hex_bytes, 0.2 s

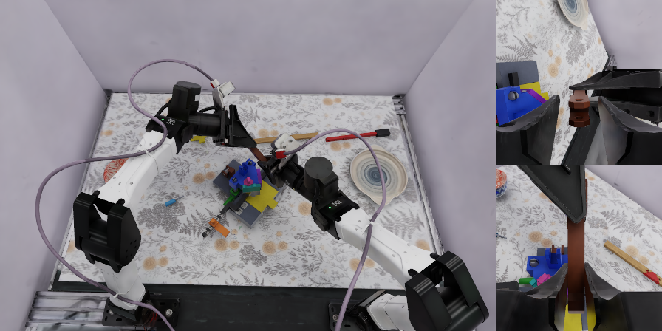R 37 697 373, -71 18 68, 68 -7 73, 16. L -2 664 410, 92 36 15, 39 -81 -45, 43. Camera 909, 0 89 46, 100 0 0

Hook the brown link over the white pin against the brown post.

800800800800800800FFF800800800800800800FFF
